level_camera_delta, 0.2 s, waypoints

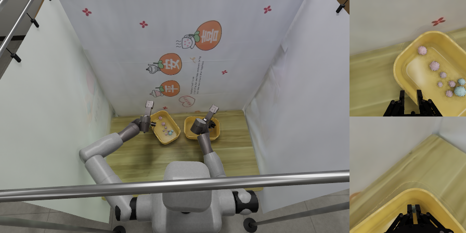R 244 1224 707, 47 71 53, 75 0 -66, 6. L -186 1187 680, 4 86 50, 99 4 -15, 22. Camera 1295, -2 85 53, 100 2 0

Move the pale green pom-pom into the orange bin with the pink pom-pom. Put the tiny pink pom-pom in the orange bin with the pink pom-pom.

R500500500500500500495 L471482502508485499501
